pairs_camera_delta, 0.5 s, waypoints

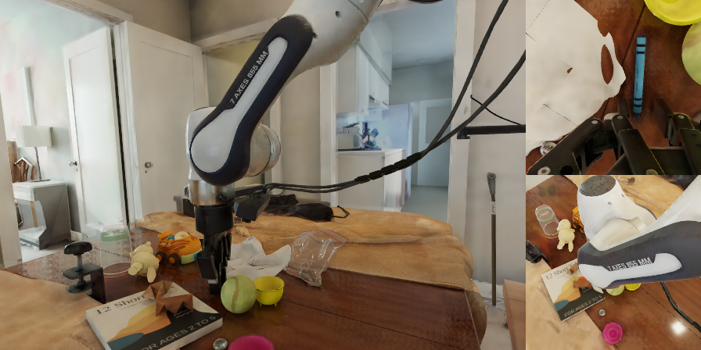R -90 221 575, 5 99 11, -18 11 -98, 32. Camera 297, -3 -99 -11

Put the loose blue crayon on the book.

position x=+0 y=+4 z=+1 rotation rx=+0.3 ry=-0.3 rz=+0.5 grip=-4
